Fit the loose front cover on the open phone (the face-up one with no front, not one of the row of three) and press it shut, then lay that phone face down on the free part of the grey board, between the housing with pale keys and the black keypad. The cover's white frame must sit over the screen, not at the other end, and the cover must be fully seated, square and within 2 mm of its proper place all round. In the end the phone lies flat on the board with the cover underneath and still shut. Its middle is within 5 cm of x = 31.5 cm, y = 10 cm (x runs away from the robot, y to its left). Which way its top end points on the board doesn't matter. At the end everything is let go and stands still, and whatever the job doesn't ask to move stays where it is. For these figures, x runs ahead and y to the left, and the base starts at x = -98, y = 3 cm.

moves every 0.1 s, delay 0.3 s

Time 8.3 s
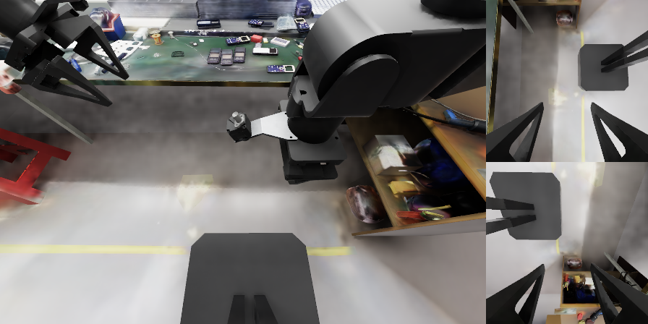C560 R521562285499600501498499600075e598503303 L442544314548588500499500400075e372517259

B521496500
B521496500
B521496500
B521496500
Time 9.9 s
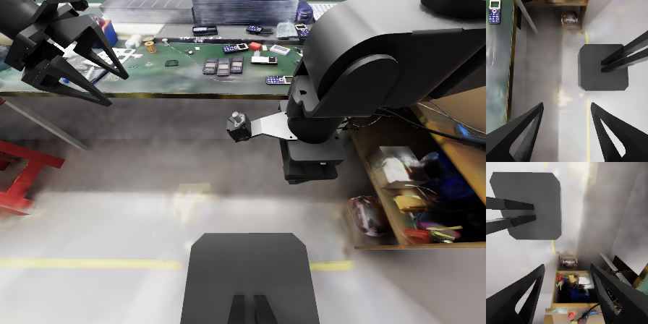C560 R521562285499600501498499600075e598503303 L442544314547588500499500400075e372517259

B521496500
B521496500
B521496500
B521496500
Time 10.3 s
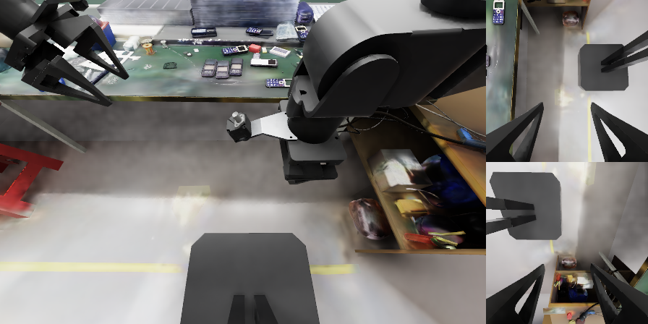C560 R521562285499600501498499600075e598503303 L442544314547588500499500400075e372517259

B521496500
B521497500
B521497500
B521497500
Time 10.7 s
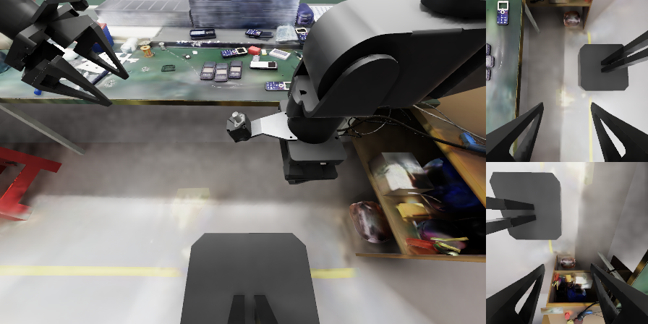C560 R521562285499600501498499600075e598503303 L442544314547588500499500400075e372517259

B521496500
B521496500
B521496500
B521496500
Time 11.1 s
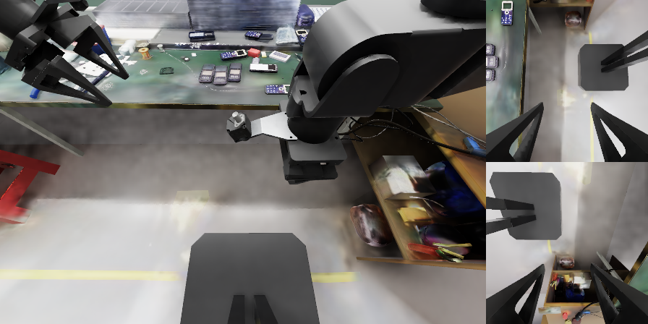C560 R521562285499600501498499600075e598503303 L442544314547588500499500400075e372517259

B521496500
B520496500
B520496500
B520496500
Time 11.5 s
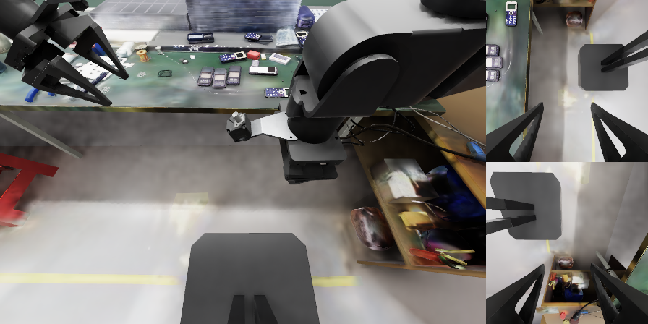C560 R521562285499600501498499600075e598503303 L442544314547588500499500400075e372517259

B521496500
B521497500
B521497500
B521497500
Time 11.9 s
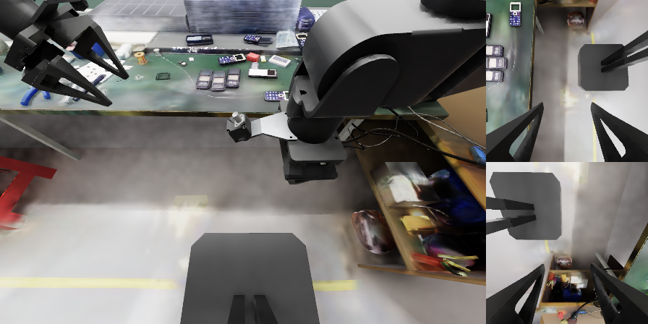C560 R521562285499600501498499600075e598503303 L442544314547588500499500400075e372517259

B521496500
B521496500
B521496500
B521496500
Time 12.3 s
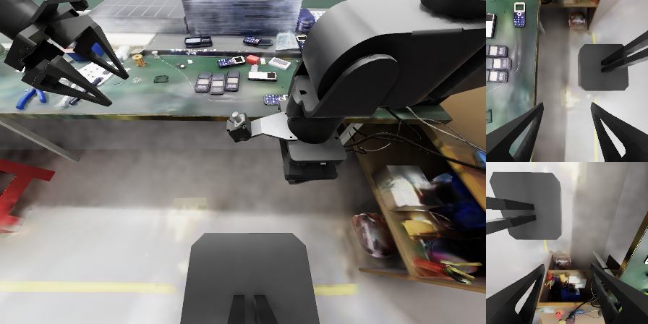C560 R521562285499600501498499600075e598503303 L442544314547588500499500400075e372517259

B521496500
B521496500
B520496500
B520496500
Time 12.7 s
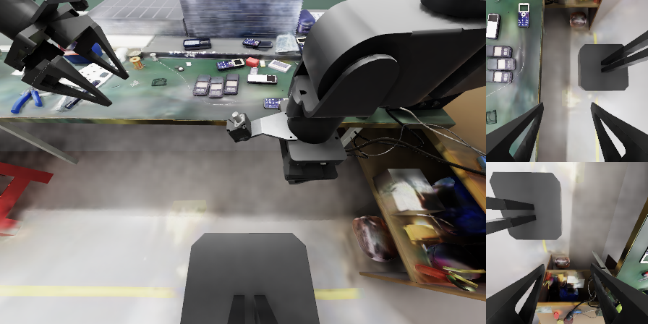C560 R521562285499600501498499600075e598503303 L442544314547588500499500400075e372517259

B520496500
B521497500
B521497500
B521497500
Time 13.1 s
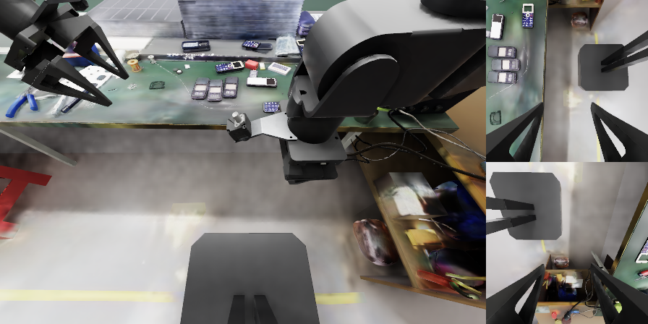C560 R521562285499600501498499600075e598503303 L442544314547588500499500400075e372517259

B521496500
B521496500
B521496500
B521496500
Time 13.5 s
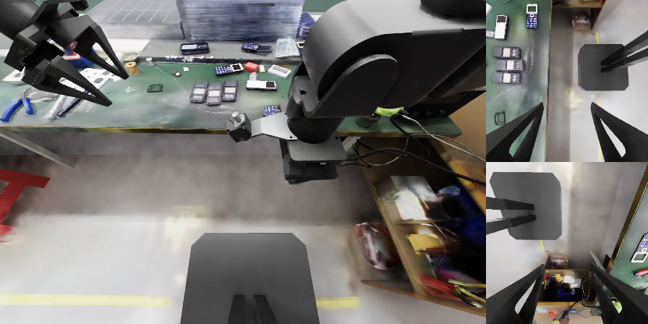C560 R521562285499600501498499600075e598503303 L442544314547588500499500400075e372517259

B521496500
B521496500
B520496500
B520496500
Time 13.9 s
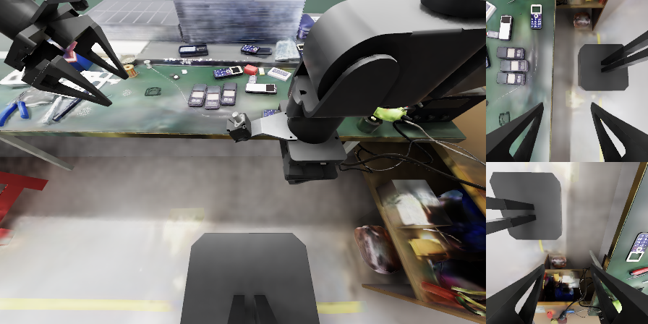C560 R521562285499600501498499600075e598503303 L442544314547588500499500400075e372517259

B520497500
B521497500
B521497500
B521496500
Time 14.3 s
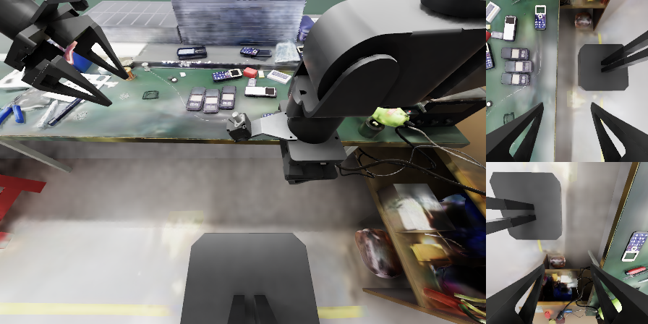C560 R521562285499600501498499600075e598503303 L442544314547588500499500400075e372517259

B521496500
B521496500
B521496500
B521496500
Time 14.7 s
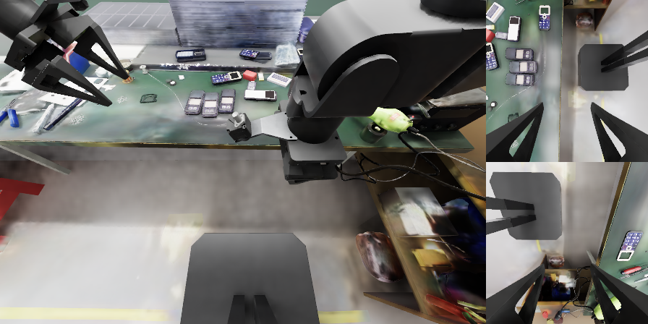C560 R521562285499600501498499600075e598503303 L442544314547588500499500400075e372517259

B521496500
B521496500
B521496500
B521496500
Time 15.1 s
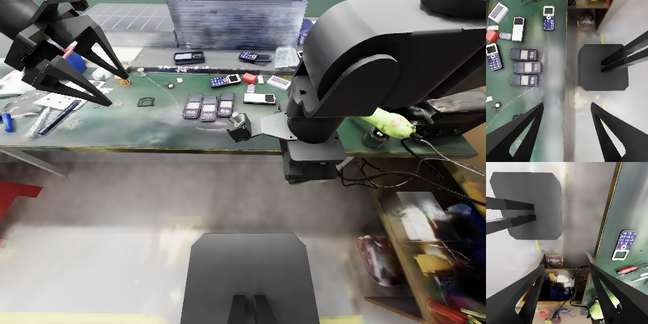C560 R521562285499600501498499600075e598503303 L442544314547588500499500400075e372517259

B520497500
B520497500
B520497500
B521496500
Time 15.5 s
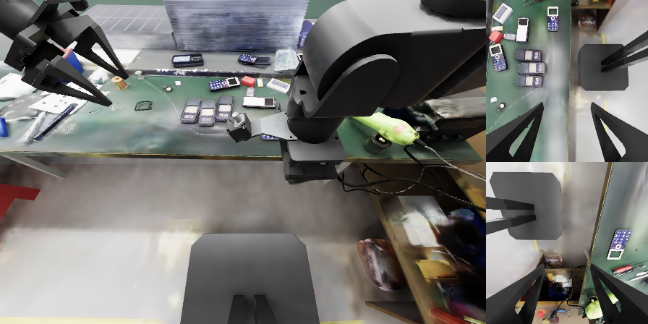C560 R521562285499600501498499600075e598503303 L442544314547588500499500400075e372517259

B521496500
B521496500
B521496500
B521496500
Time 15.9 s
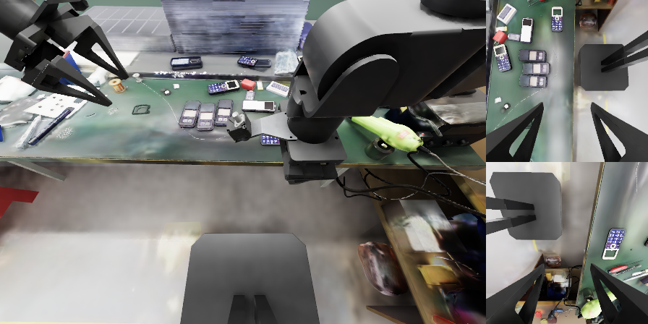C560 R521562285499600501498499600075e598503303 L442544314547588500499500400075e372517259

B521496500
B521496500
B521496500
B521497500
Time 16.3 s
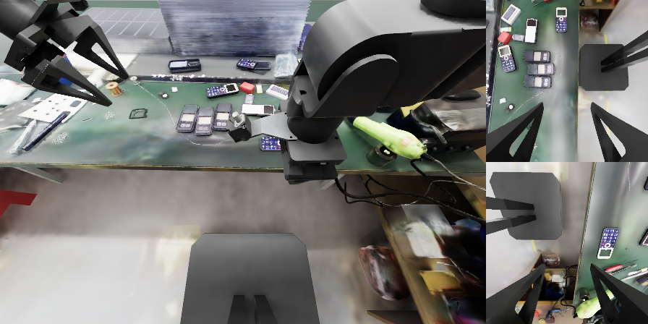C560 R521562285499600501498499600075e598503303 L442544314547588500499500400075e372517259

B521497500
B520497500
B520496500
B520496500
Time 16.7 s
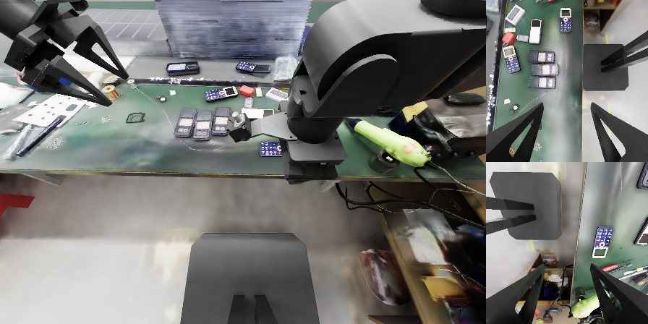C560 R521562285499600501498499600075e598503303 L442544314547588500499500400075e372517259

B521496500
B521496500
B521496500
B521496500
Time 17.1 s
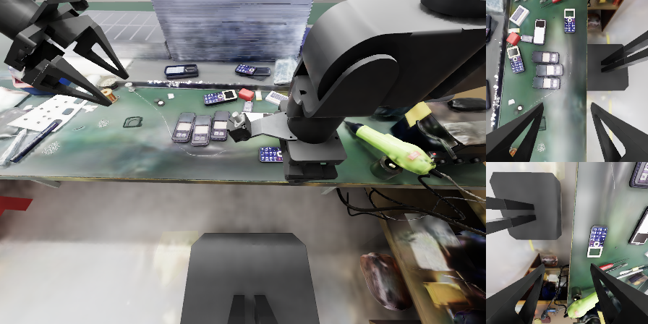C560 R521562285499600501498499600075e598503303 L442544314547588500499500400075e372517259

B521496500
B521496500
B521497500
B521497500
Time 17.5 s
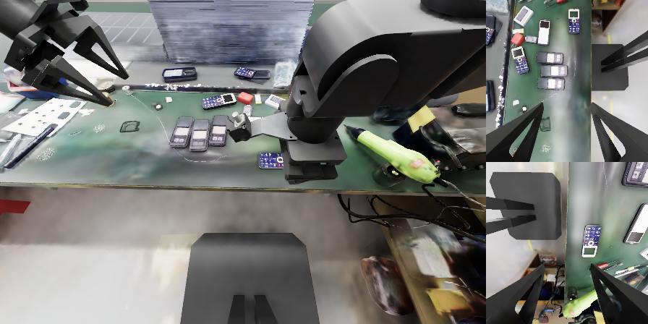C560 R521562285499600501498499600075e598503303 L442544314547588500499500400075e372517259

B521497500
B521496500
B520496500
B520496500
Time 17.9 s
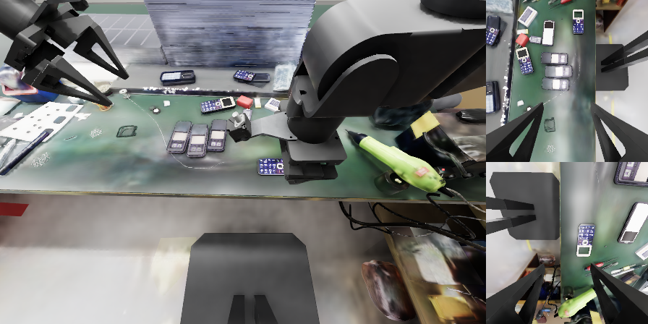C560 R521562285499600501498499600075e598503303 L442544314547588500499500400075e372517259

B520496500
B521496500
B521496500
B521496500
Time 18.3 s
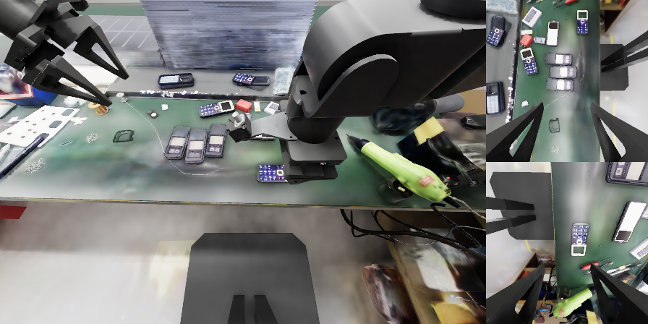C560 R521562285499600501498499600075e598503303 L442544314547588500499500400075e372517259

B521496500
B521496500
B521497500
B521497500
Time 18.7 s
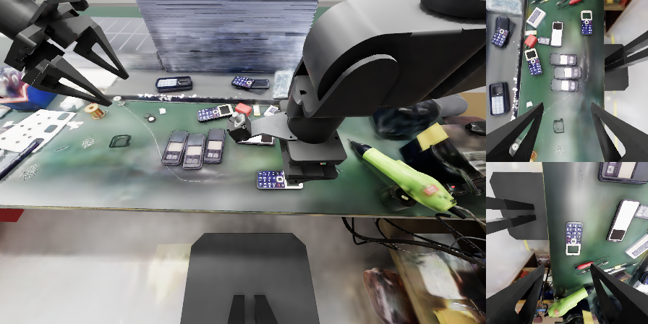C560 R521562285499600501498499600075e598503303 L442544314547588500499500400075e372517259

B521497500
B521496500
B521496500
B521496500
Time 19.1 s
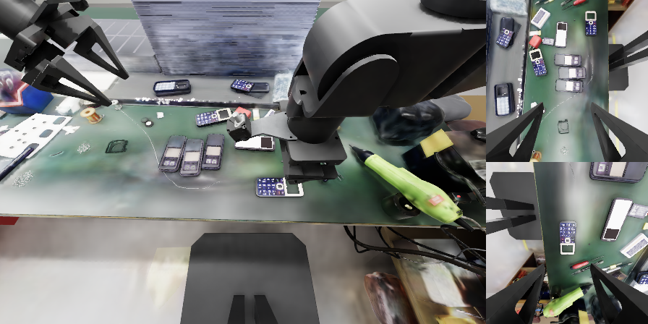C560 R521562285499600501498499600075e598503303 L442544314547588500499500400075e372517259

B520496500
B515497500
B510498500
B506498500
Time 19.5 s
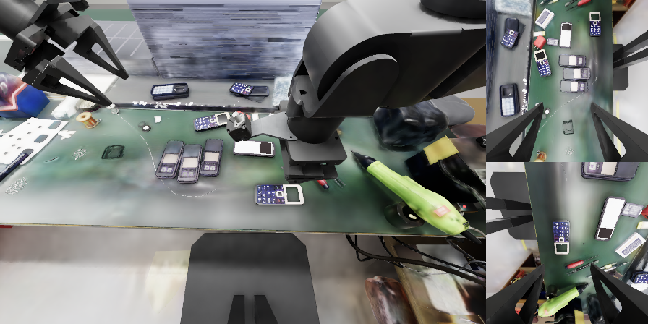C560 R521562285499600501498499600075e598503303 L442544314547588500499500400075e372517259

hold
hold
hold
hold
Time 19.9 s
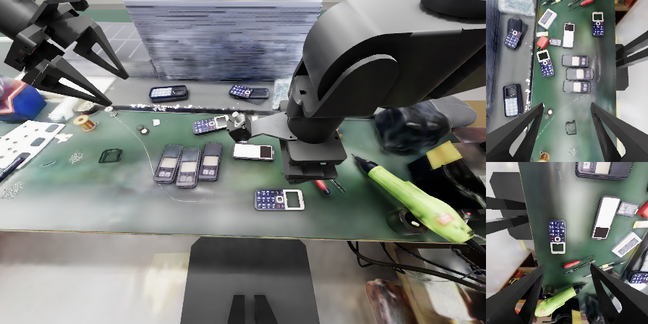C560 R521562285499600501498499600075e598503303 L442544314547588500499500400075e372517259

R498509496
R497519492499501500500
R496530485e480502510
R496534482499500499500e475500511
R501525486500499497500
R500521487
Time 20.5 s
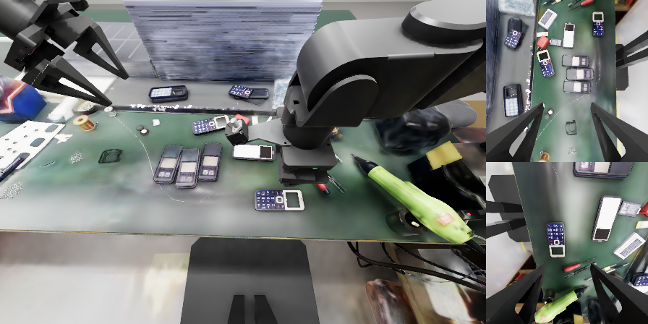C560 R520567284498600500501500600075e595505305 L442544314547588500499500400075e372517259

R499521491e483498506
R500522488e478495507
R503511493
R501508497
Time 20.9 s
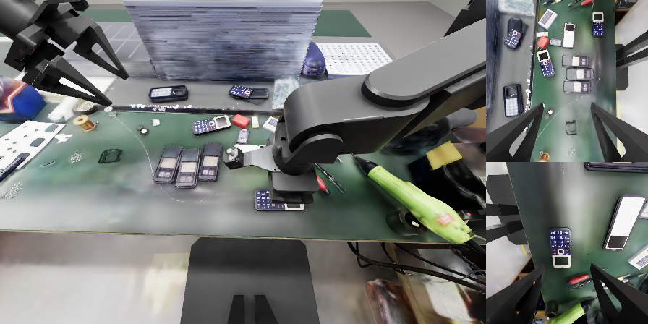C560 R518577280498600500502500600075e589507308 L442544314547588500499500400075e372517259

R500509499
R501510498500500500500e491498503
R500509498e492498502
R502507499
